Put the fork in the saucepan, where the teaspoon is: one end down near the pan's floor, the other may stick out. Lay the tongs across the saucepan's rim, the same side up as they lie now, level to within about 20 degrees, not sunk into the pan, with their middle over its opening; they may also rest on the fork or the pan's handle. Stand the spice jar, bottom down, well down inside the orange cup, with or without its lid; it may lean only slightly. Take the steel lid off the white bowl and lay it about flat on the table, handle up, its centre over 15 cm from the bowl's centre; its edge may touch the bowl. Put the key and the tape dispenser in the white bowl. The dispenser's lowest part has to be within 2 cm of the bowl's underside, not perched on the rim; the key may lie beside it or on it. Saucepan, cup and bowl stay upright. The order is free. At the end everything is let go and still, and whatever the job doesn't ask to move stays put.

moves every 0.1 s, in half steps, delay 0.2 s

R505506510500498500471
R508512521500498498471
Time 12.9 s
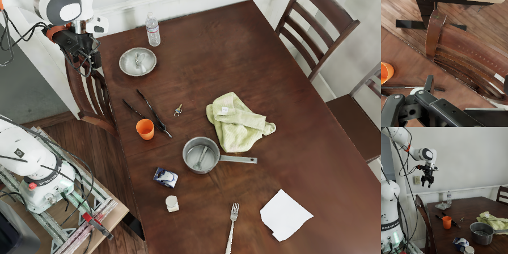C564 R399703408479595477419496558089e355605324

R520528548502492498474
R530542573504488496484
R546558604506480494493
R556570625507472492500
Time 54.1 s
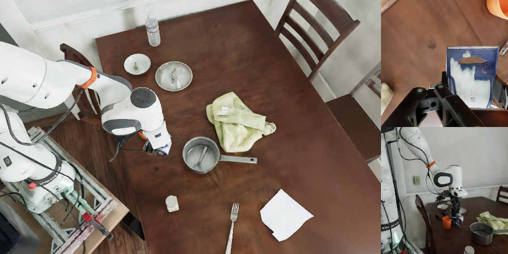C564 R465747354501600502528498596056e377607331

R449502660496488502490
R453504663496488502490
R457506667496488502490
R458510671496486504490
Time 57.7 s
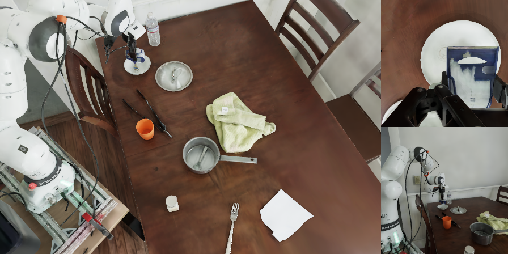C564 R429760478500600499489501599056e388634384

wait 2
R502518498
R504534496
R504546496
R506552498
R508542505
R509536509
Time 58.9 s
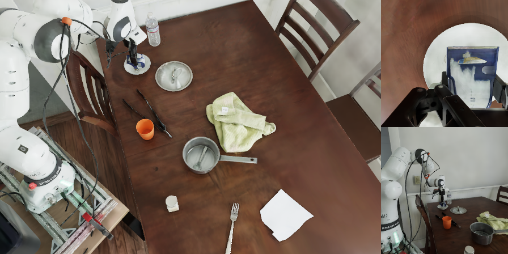C564 R428768476499600497489503599056e389637386

R509530513
R509526513
R509520513
R509514513
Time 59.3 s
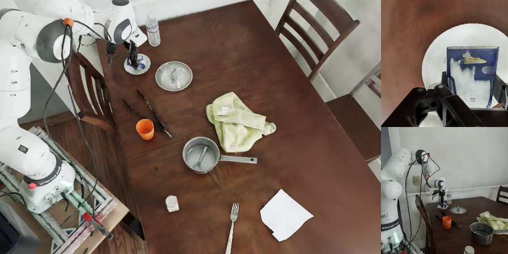C564 R428771476499600497489502599056e390638387

R509510513
R509508511
R507508509
R504506504
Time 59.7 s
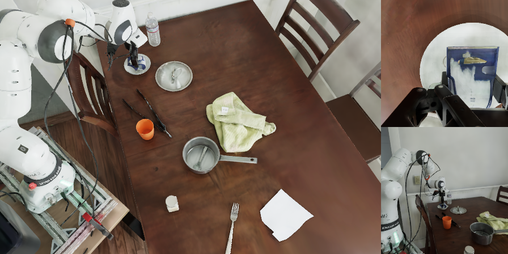C564 R429772476499600498489502599056e390639388

R502504502
hold
hold
hold
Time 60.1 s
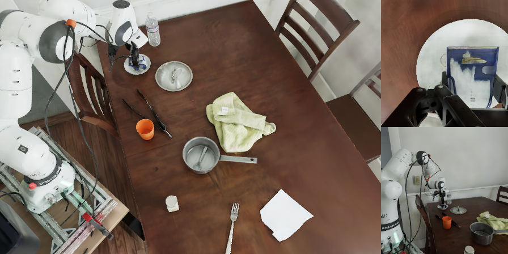C564 R430773477500600499489501599056e390640388

hold
R500498500500500500525
R500498500500500500525
R498498500500500500525
R498500498500500500518
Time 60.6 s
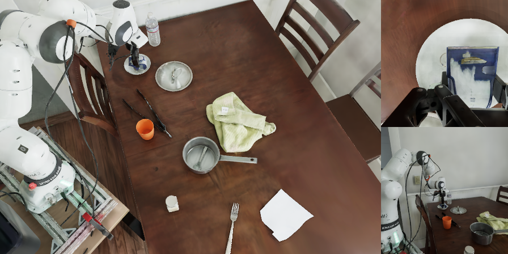C564 R430773477500600499489501599059e390640388

R498500498500500500510
hold
hold
hold
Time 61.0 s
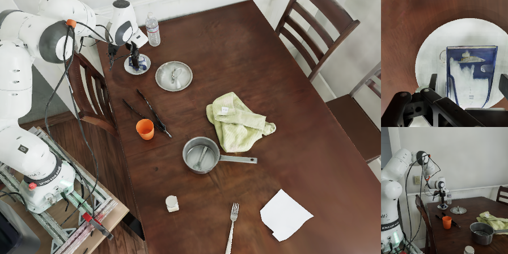C564 R430773478500600500489500599080e390640388

R498472498
R498444498
R505396484
R511356467498504502500
R529368418498512502500
R544398375498520504500
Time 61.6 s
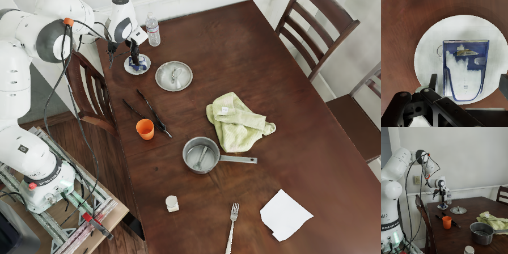C564 R431766479501600501489499599080e389637386

R553446338498526506500
R556482320497530508500
R556498320499534508500
R554504328502536506500
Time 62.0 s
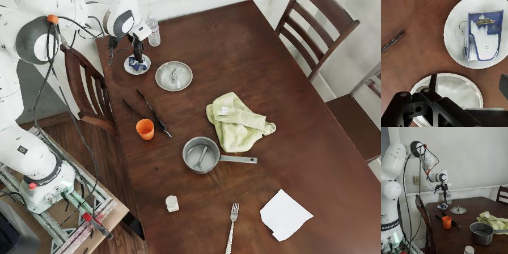C564 R441752465503600499498501600080e388627376

R551500336504538504500
R551498340506540504500
R550496343506542502500
R552494344506544502500
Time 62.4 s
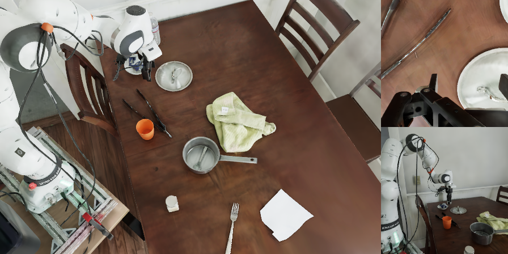C564 R454754439501600497516502599080e389621367

R552494346506548502500
R554496348506550502500
R554496350506552502500
R556498352506554502500
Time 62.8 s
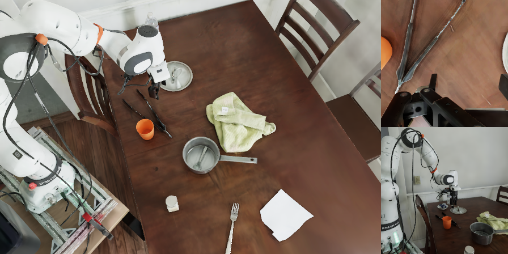C564 R465754415501600498537502593080e391617359

R556498354504556502500
R558500356504556500500
R559500360504556500500
R561502360506556500500
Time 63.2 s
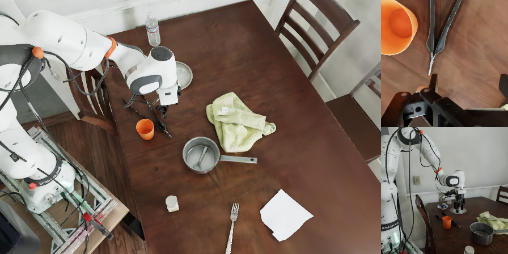C564 R477755391500600498559502581080e393616353

R563504361506556500500
R567508361504556500500
R573512361504556500500
R579516366502556500500
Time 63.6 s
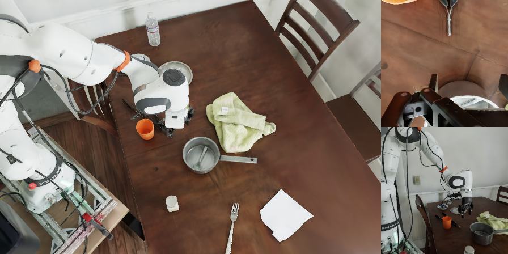C564 R487754368500600499578501563080e397616348

R583518366502556502500
R585518364502556504500
R585518364504554504500
R585518364504552504500
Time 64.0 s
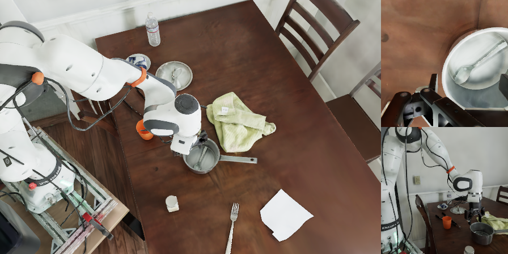C564 R498755344502600499591499541080e403619345

R585520364504550504500
R585520364504548504500
R587520364504548504500
R589522365506546504500
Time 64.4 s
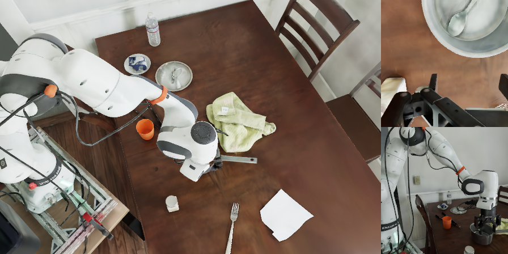C564 R510756321502600498598498518080e412625342

R591522363506542504500
R593524363506540504500
R591526367506536504500
R590530373506534504500
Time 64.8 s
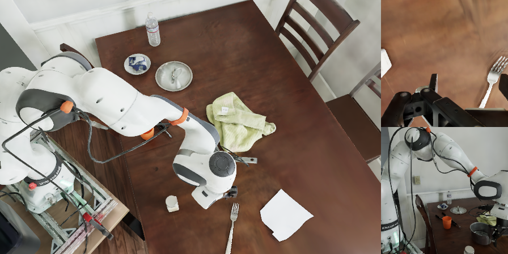C564 R521756299502600498600498497080e422633336

R578540396506528504500
R569550417506524502500
R550558456506518502500
R533560485506514502500
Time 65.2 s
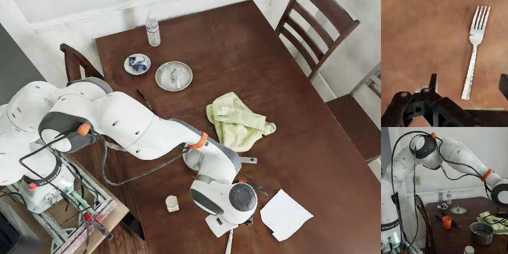C564 R532758278501600497599499483080e431645328

R522546504508510503500
R515528511508508501500
R511514511510508501500
R507506509510508501500
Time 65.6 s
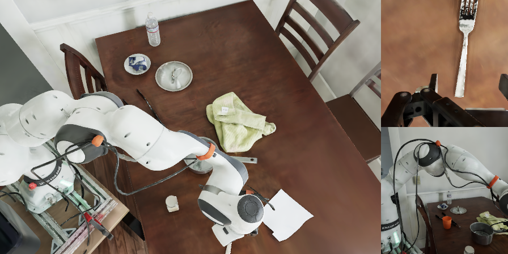C564 R536765273500600496598499480080e436654325

R505506508510508501500
R504508506510508501500
R502508504508506501500
R502508502506504500500
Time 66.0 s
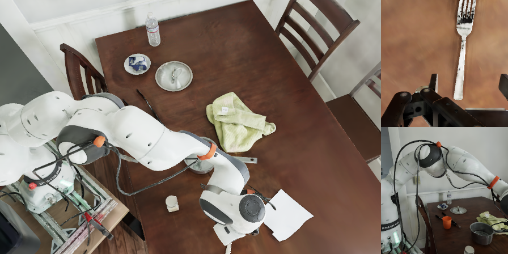C564 R537765274500600497598500479080e436655325

R502506502
R502502504
R502500504
hold
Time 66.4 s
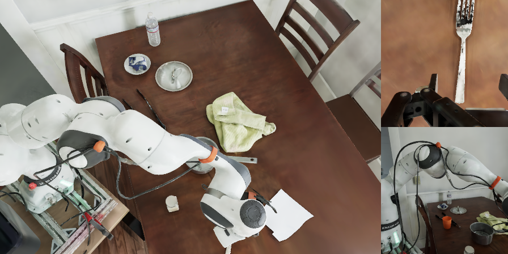C564 R537766274500600500597501477080e437656323

hold
hold
hold
hold
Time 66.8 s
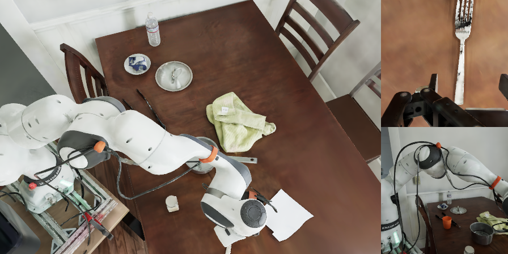C564 R537766275500600501597500477080e437656323

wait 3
R498520498498500500465
R498540498498500500465
R498556496498500500468
R502560496498500498477
R508554497498500496486
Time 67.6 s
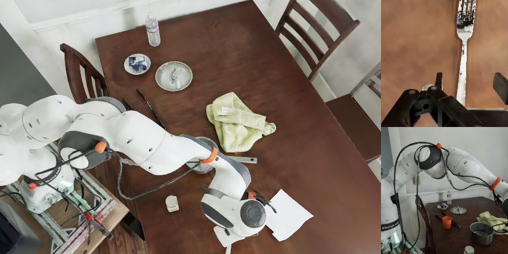C564 R536768275499600501597502477063e437657323

R512544497500500496495
R514532497
R516524495
R517520493500500494500
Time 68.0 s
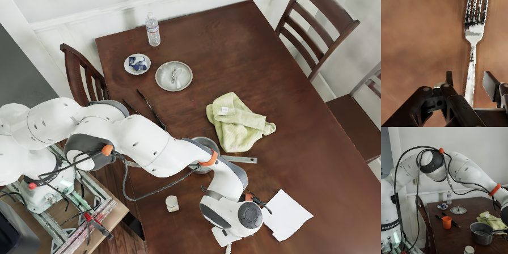C564 R535776275497600500597503476045e439661323

R517520493500500494500
R517522493500500494500
R517522493500500494500
R516518495500500494500
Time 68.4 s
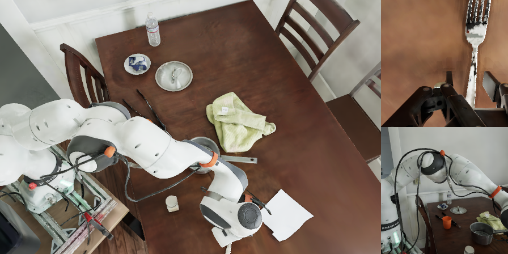C564 R535779275497600500597503476045e439663322

R514512495498500494500
R514506495498500494500
R514504495500500494500
R514502495
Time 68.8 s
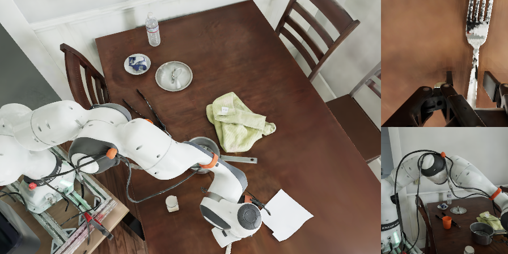C564 R535781275497600500597503476045e440664322

R512502495
R510504495
R506504496
R504504498
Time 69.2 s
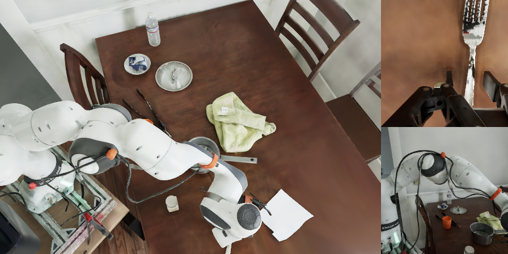C564 R536781274499600500597501476045e440665322

hold
hold
hold
hold
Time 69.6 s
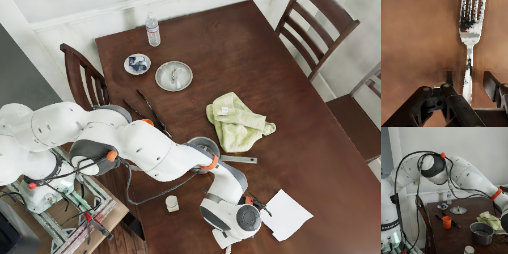C564 R537782274500600500597500475045e440665321

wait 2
R498498500500498500460
R498498500500498500460
R498498500500500500460
R498500500500500500467
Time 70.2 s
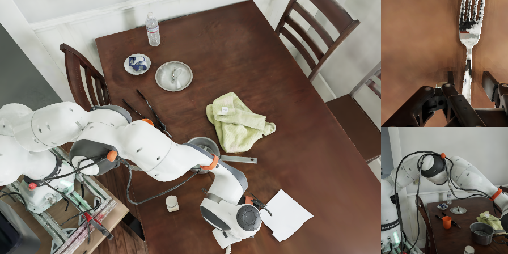C564 R537782274500600500597500476038e440665321

R498498500500500500477
R498498500500500500486
R498498500500500500491
R498500500500500500491
